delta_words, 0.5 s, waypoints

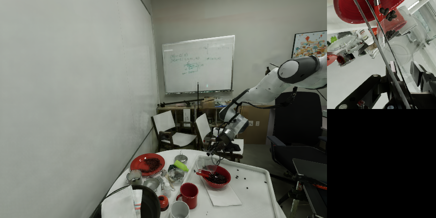R 248 469 702, -77 30 -57, 36 -53 -77, 25. Camera 647, -2 24 97, 100 7 0

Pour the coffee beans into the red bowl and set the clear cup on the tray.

R right 15 down 5 near 17 tipaway 11 ccw 4 tipleft 11 close 25
